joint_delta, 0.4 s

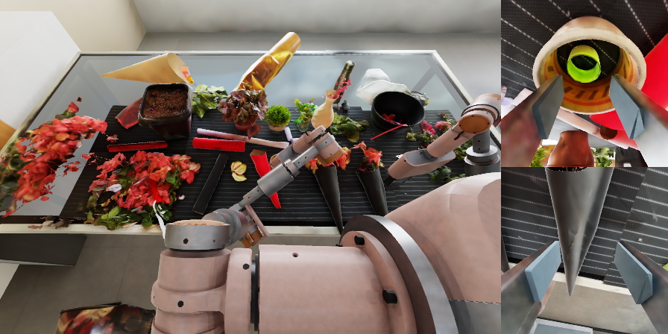R joints 133 -89 -119 -102 30 138 31, 324 -173 125, -1 0 -100, 23 -97 0, 51. L joints -106 -94 144 -104 10 118 91, 439 212 52, 26 21 -94, -64 77 0, 42. Camera 8 320 757, 50 2 -87, 2 -100 -1

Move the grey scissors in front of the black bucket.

R500500500500500500500499 L481500502477482534495498
